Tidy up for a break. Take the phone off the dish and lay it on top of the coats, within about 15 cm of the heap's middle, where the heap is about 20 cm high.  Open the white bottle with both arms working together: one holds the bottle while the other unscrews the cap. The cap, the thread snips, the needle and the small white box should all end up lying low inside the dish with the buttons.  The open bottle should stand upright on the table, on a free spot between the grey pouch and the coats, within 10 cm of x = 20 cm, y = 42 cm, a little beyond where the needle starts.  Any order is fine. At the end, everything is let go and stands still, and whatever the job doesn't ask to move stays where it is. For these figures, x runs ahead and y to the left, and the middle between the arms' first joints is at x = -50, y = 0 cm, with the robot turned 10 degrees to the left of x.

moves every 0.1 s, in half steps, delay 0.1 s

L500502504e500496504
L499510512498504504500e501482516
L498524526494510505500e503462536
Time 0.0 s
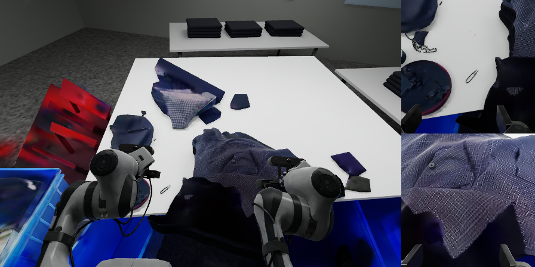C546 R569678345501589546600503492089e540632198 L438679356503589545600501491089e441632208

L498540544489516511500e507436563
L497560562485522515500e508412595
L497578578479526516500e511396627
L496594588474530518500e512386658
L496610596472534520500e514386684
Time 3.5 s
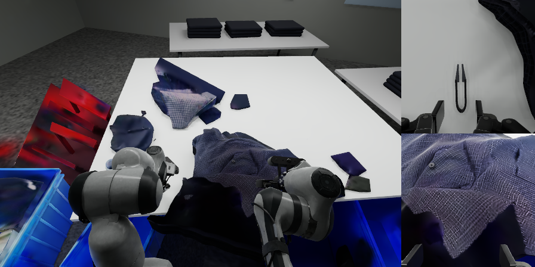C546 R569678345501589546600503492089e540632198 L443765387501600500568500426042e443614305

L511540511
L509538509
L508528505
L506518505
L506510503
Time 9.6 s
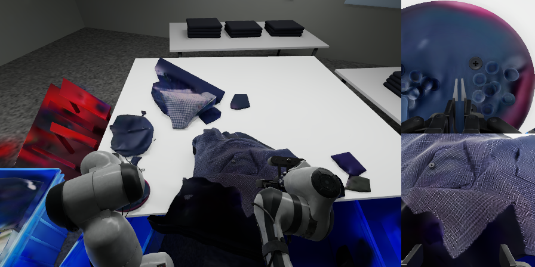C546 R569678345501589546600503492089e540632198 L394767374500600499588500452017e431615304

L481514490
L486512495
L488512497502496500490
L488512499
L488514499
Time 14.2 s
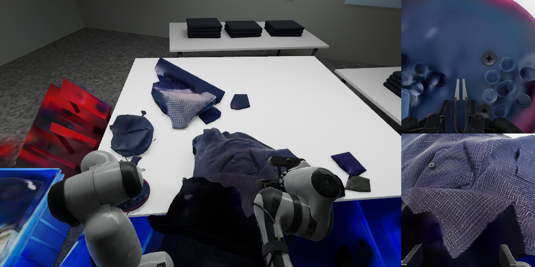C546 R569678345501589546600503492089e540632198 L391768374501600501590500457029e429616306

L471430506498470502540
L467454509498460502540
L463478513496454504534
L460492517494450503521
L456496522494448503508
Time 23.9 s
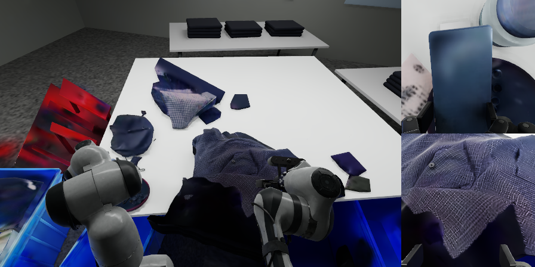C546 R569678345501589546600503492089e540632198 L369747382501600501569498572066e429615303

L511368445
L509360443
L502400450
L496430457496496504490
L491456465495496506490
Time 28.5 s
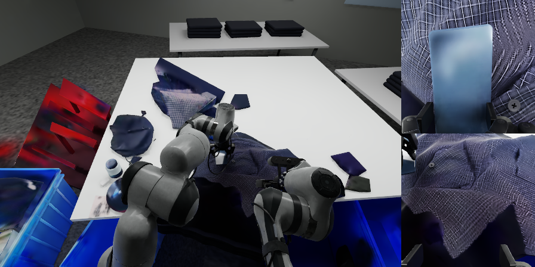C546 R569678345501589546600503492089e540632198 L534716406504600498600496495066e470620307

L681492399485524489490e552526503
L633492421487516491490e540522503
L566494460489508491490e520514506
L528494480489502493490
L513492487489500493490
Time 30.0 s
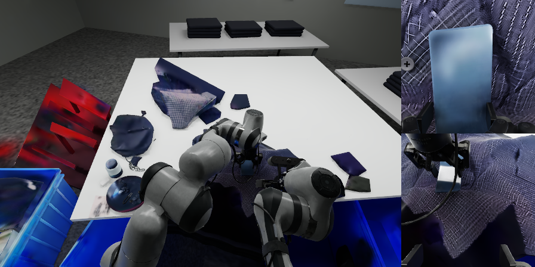C546 R569678345501589546600503492089e540632198 L560716391509599490598490484066e478624308

L500510500
L500516500
L500520500
L500522500
L500524500
L502524502
L502522502
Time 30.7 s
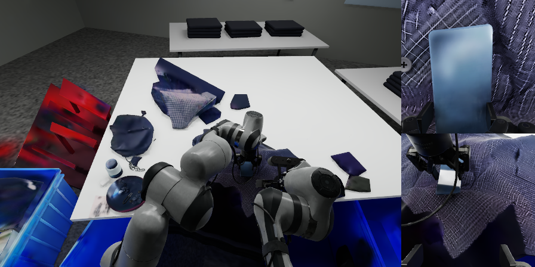C546 R569678345501589546600503492089e540632198 L559719391508599489598491484066e479625309

L502520502
L502518502
L500516500
L500518500
L500518500
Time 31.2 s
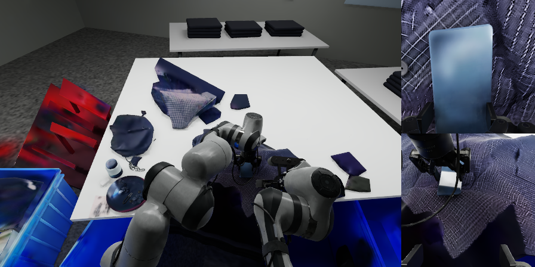C546 R569678345501589546600503492089e540632198 L560721391508599489598491484066e479626309

L500520498
L498522498
L498526498
L498528496
L498530496
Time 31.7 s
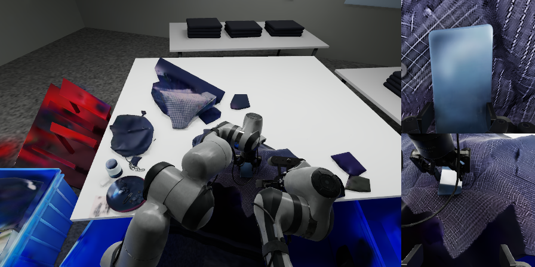C546 R569678345501589546600503492089e540632198 L560721392508599489598490484066e479626309

L498532496
L500500500500500500490
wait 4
L500502500500500500523
L500502500500500500523
L500502500500500500523
L500502500500500500517
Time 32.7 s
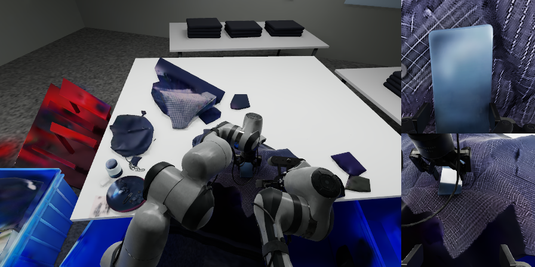C546 R569678345501589546600503492089e540632198 L560721392508599490598490484086e479626309

hold
hold
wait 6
L500472498
L498444500
L473432510500494502460
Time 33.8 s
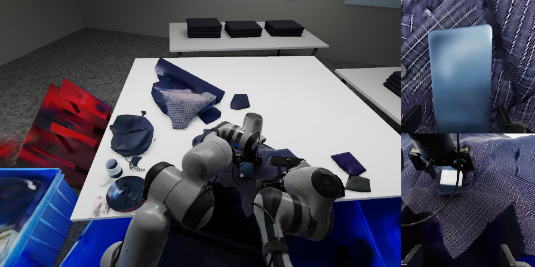C546 R569678345501589546600503492089e540632198 L560720392508599489598490484089e479626309

L448428520502488502460
L434438520502484502460
L418462523502480504462
L408484522502478504478
L402502522501474506485
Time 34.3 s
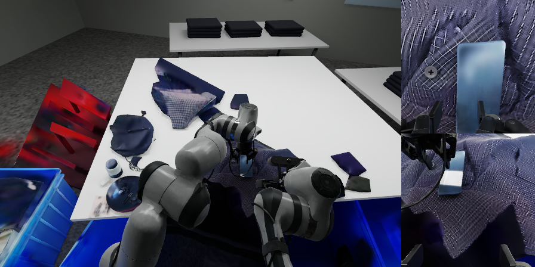C546 R569678345501589546600503492089e540632198 L551711399509599490599490490032e476624310

L419506509502478504500
L419508509504478504500
L419506513506476503500
L410508518506474503500
L423504513506478503500
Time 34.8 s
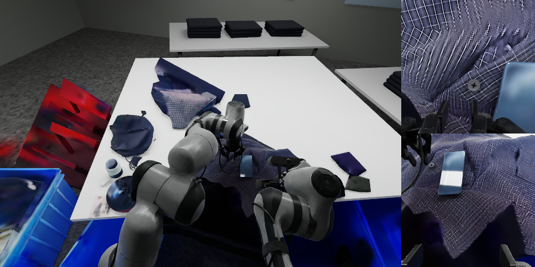C546 R569678345501589546600503492089e540632198 L537714404507599490600493501032e472623310

L421506513506478503500
L418510515506476503500
L412514518506474503500
L427510512506478503500
L425514512506478503500
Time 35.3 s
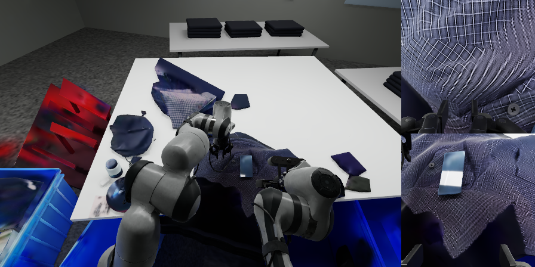C546 R569678345501589546600503492089e540632198 L522718410506599492599495512032e468622310

L425518513506476503500
L416522517506474503500
L429518512506478503500
L429522512506478503500
L431528514506478503500
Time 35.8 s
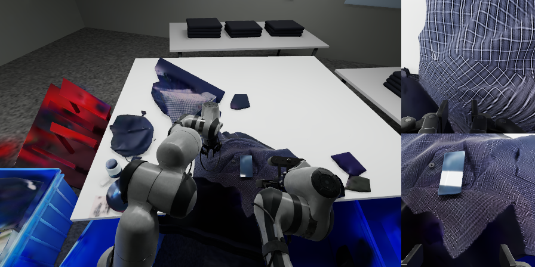C546 R569678345501589546600503492089e540632198 L509723415505600493597497523032e466621312

L424534519506478503500
L436528515506480501500
L436536519506480501500
L436544523506480503500
L431552526506478503500
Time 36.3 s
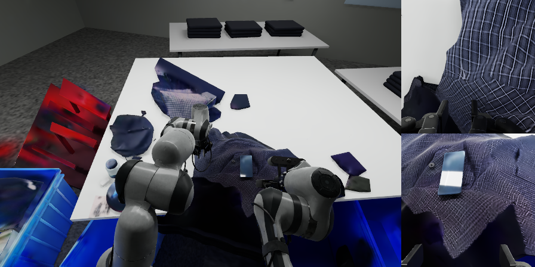C546 R569678345501589546600503492089e540632198 L497729419504600495595498532032e463622313

L444544523504480502500
L444548523504480502500
L439548527506480503500
L433554530506478503500
L444544523506480503500
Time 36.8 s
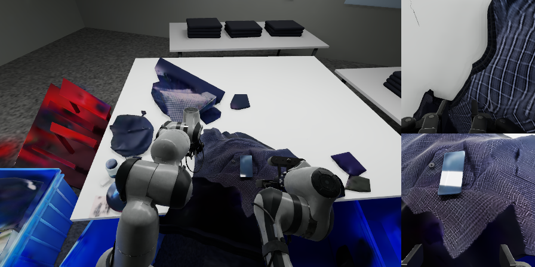C546 R569678345501589546600503492089e540632198 L485738424503600496591499541032e462624317

L442546525506480503500
L439548527506480503500
L433552530506478503500
L444542525504480502500
L441544527504480502500
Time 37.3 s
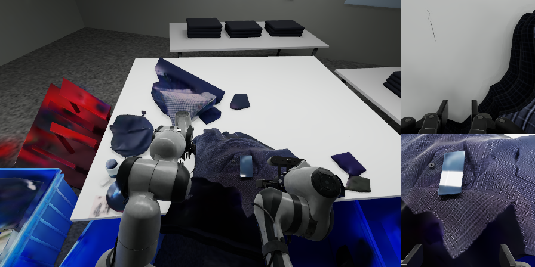C546 R569678345501589546600503492089e540632198 L473747427503600496587499550032e461628322

L439544533506480505500
L436546539506480505500
L445540535506482505500
L451538536506482505500
L457532534506484505500
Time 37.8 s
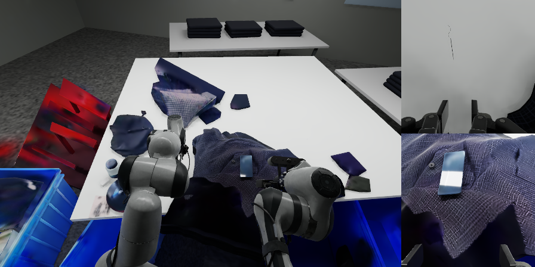C546 R569678345501589546600503492089e540632198 L463755431502600497582500557032e459633327

L463526531506486505500
L467522529506486505500
L472518526506488503500
L474514524506490503500
L476510522506490503500
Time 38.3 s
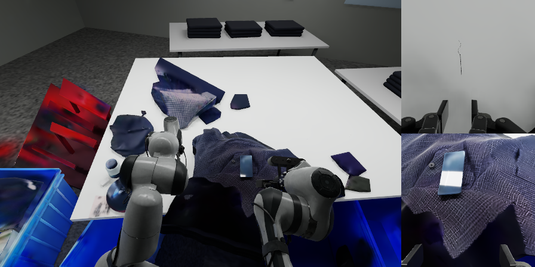C546 R569678345501589546600503492089e540632198 L457760434502600497579500561032e458636330

L478508520506490505500
L480508520506492505500
L480510520506492505500
L482508519506492503500
L486504517506492503500
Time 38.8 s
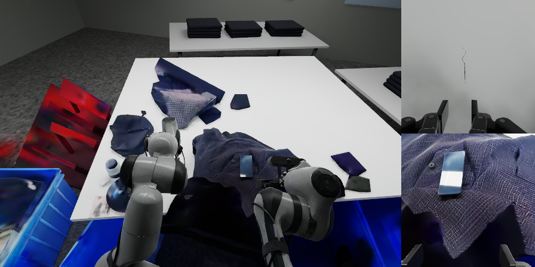C546 R569678345501589546600503492089e540632198 L455762435501600498578501563032e458638332

L489502515506494503500
L493498513504494502500
L495498514504494502500
L493498511504494504500
L493498509504496504500
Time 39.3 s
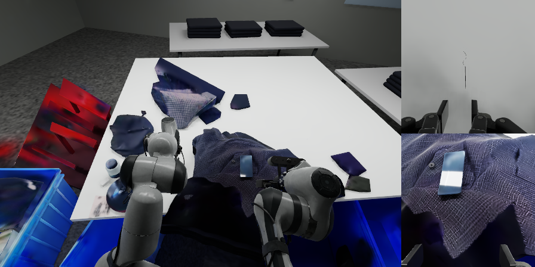C546 R569678345501589546600503492089e540632198 L454762436501600498577500564032e457638332

L495500506
hold
hold
hold
hold
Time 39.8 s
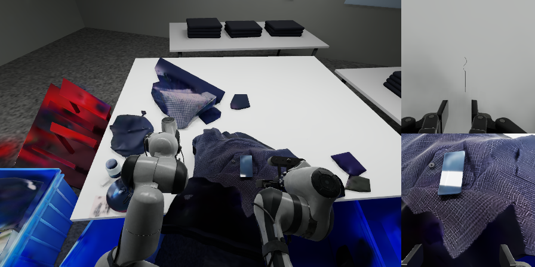C546 R569678345501589546600503492089e540632198 L453762437500600500576500565032e458639332

hold
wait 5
L493518509
L486536523
L486546525
L488550527
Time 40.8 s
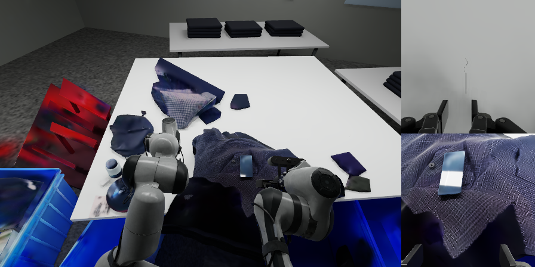C546 R569678345501589546600503492089e540632198 L452765438499600499576501565032e459641333

L494546524
L498540518
L503524514
L503512512501502494500
L505504510501502494500
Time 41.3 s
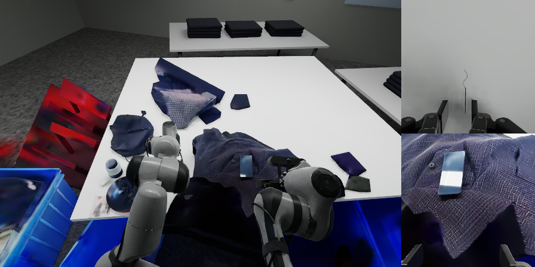C546 R569678345501589546600503492089e540632198 L451773439497600499575502566032e459646337

L503502510501502494500
L505504508501502494500
L505508508501502494500
L505510508501502494500
L505510508501504494500
L505510508501504494500
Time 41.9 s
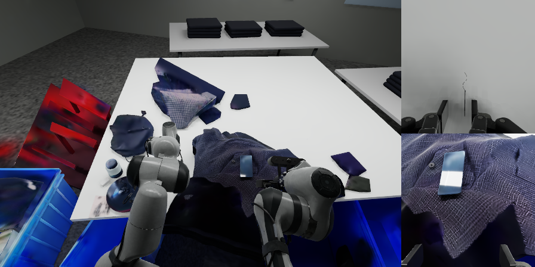C546 R569678345501589546600503492089e540632198 L450774440498600499575502566032e459646337

L505510508501504494500
L505512508501504494500
L505516508501504494500
L505516508501504494500
L505514506501504494500
L505514506501504494468
L505514506501504494468
L504514504500502496470
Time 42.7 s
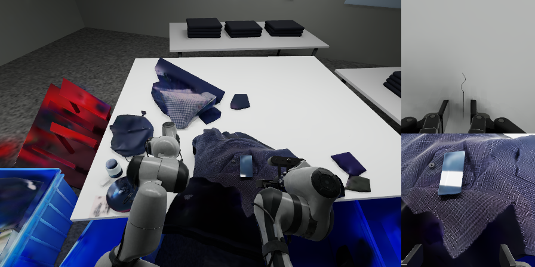C546 R569678345501589546600503492089e540632198 L451774441499600500575501566013e458647337

L502516500498502496487
L504514500
L504514498
L502514496
L502514496
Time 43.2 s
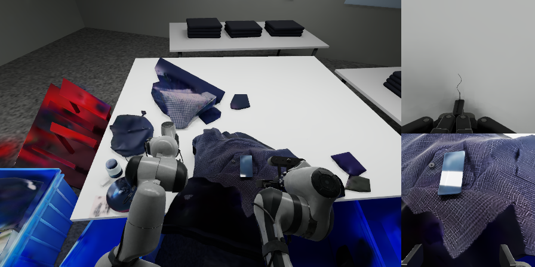C546 R569678345501589546600503492089e540632198 L451774441500600501576500565000e457647338

L502514496
L502514496
L502514496
L502468496
L502422496
L502424496
L501428492
L497444486
L496458482
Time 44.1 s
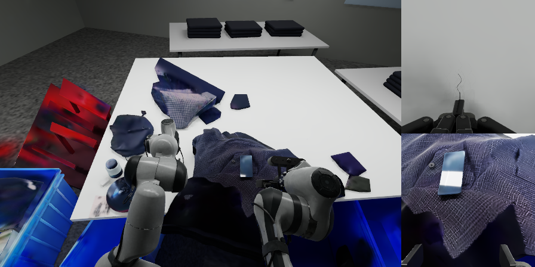C546 R569678345501589546600503492089e540632198 L452769443501600502576498565000e457645337

L496466480
L496470482
L495476486
L497488486
L497498488
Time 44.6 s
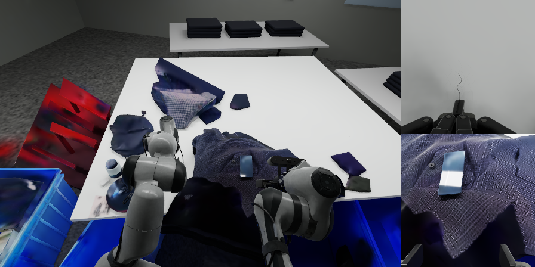C546 R569678345501589546600503492089e540632198 L451764442502600500575498566000e457643335

L497504492
L498504496
hold
L497500506
L497500506
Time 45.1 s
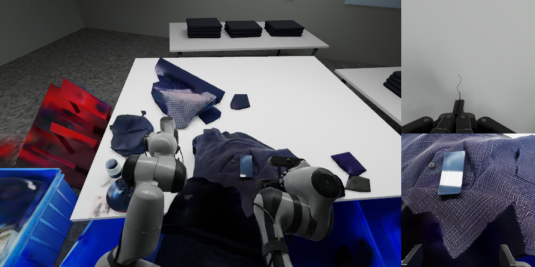C546 R569678345501589546600503492089e540632198 L451764440501600499576500565000e457642335

L497500506
L499500506
L499500506
L500500504
hold
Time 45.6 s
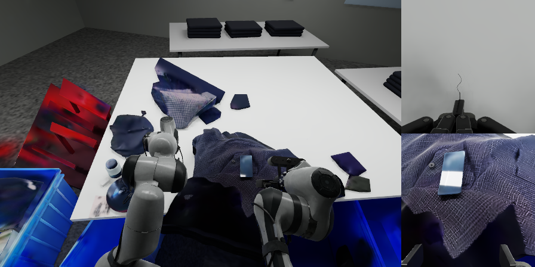C546 R569678345501589546600503492089e540632198 L451764440501600500576500565000e457641334

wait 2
L484500477
L466498453
L452496428
L460492434
L460488426
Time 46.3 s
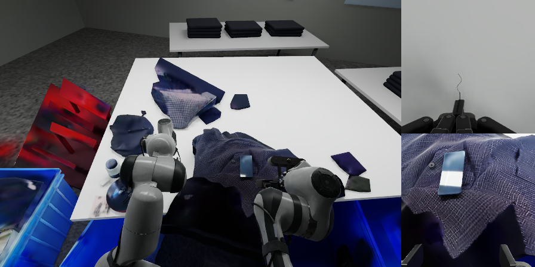C546 R569678345501589546600503492089e540632198 L445765434499600500575501566000e456638332

L459486422
L451488415
L462490432
L460488430
L458488428
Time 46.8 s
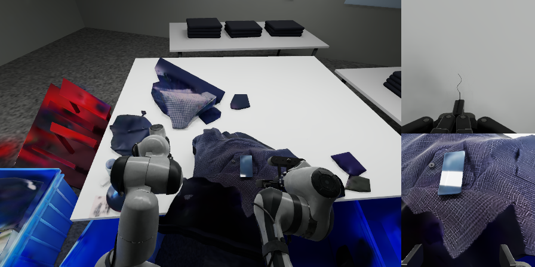C546 R569678345501589546600503492089e540632198 L438764422500600499575501567000e453630326

L449488421
L459488436
L458486434
L456484432
L450486425
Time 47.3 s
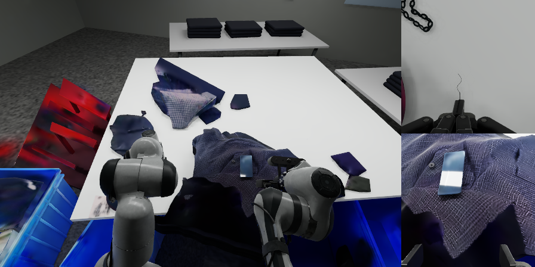C546 R569678345501589546600503492089e540632198 L429764410500600499575501566000e450624320

L461486440
L459484438
L455484436
L448484427
L459484442
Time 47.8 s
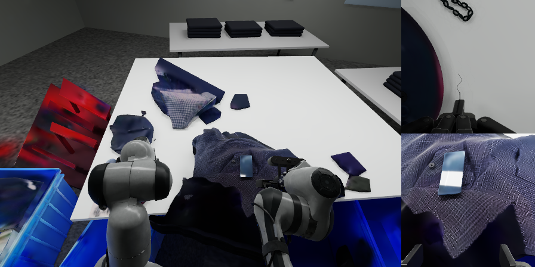C546 R569678345501589546600503492089e540632198 L421764397500600499575501566000e447620314

L463496447
L468508457
L469516461
L471518467
L476514474
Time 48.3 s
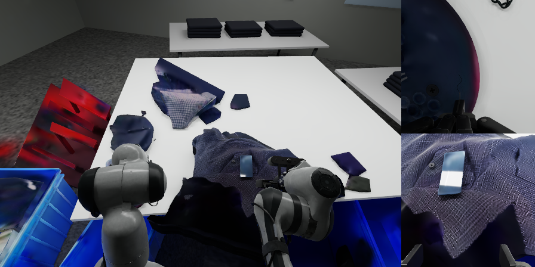C546 R569678345501589546600503492089e540632198 L414766387499600498575502566000e444617311

L483508486
L490508497504504496499
L495510506504502496499
L497512508
L499518510
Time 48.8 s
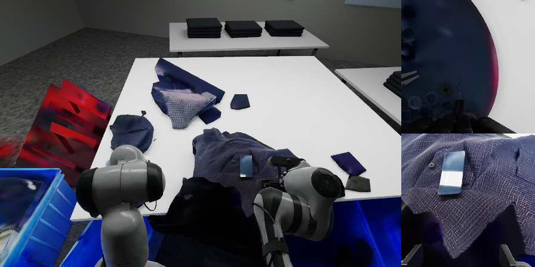C546 R569678345501589546600503492089e540632198 L412769383498600498576502565000e443617311

L499522512
L497526514
L497524514
L495520516
L497516516
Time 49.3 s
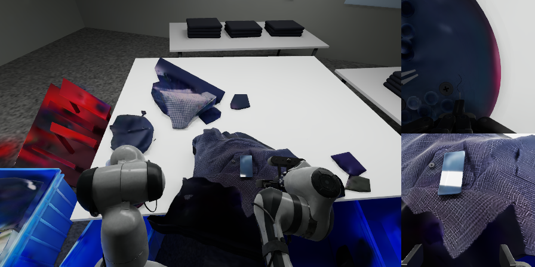C546 R569678345501589546600503492089e540632198 L412770383499600499576502564000e443618311

L496514518
L496514518
L496512518
L497512516
L497508516
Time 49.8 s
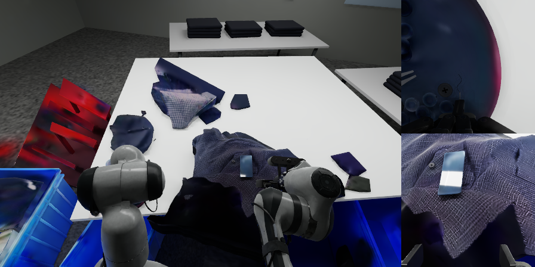C546 R569678345501589546600503492089e540632198 L412771383500600500576500565000e443618312

L497506514
L499502510
L500500504
hold
L502496498
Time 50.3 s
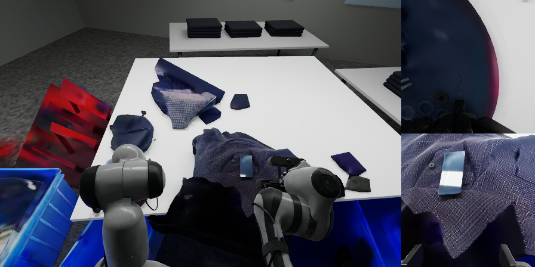C546 R569678345501589546600503492089e540632198 L412773385500600500576500565000e443620314

L502496496
L502496496
L502496496
L502496496
L502496496
L502496496
L502496496
L502496496
L502496496
L502496496
L502496496
L502496498
L500496498
L500496498500502500514
L500496498500502500509
L500496498500502500508
hold
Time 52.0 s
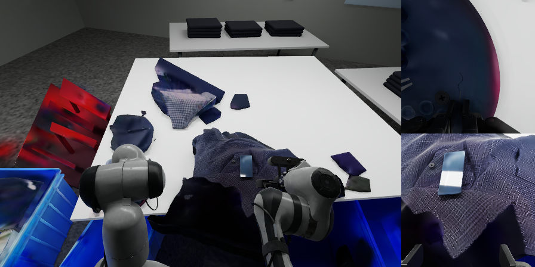C546 R569678345501589546600503492089e540632198 L412772385500600500576500565009e443619314

hold
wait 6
L500472500
L500444500
L484424503500508500536
L468412503500516502536
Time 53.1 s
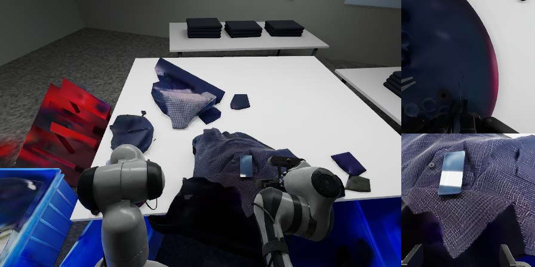C546 R569678345501589546600503492089e540632198 L411767385501600500578499563011e442617311

L443434505500528502534
L427460508500540502521
L413484512500548502508
L400498519500552504500
L395504525497552506500
